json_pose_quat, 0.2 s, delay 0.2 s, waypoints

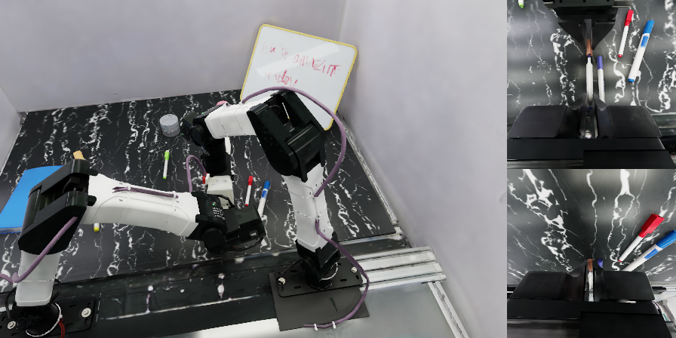R 260 -96 35, 8 -2 -100, -6 -100 1, 11. L 147 -90 42, 76 -3 -65, -5 -100 -1, 11. Camera -304 -102 765, 66 -10 -75, -15 -99 0
{"right": {"position": [0.260, -0.096, 0.035], "rotation": [0.008, 0.999, -0.028, 0.039], "gripper": 0.011}, "left": {"position": [0.147, -0.090, 0.042], "rotation": [0.007, 0.908, -0.027, 0.417], "gripper": 0.011}}

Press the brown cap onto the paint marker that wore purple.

{"right": {"position": [0.247, -0.095, 0.037], "rotation": [0.003, 0.999, -0.026, 0.042], "gripper": 0.000}, "left": {"position": [0.147, -0.090, 0.041], "rotation": [0.004, 0.909, -0.029, 0.416], "gripper": 0.000}}
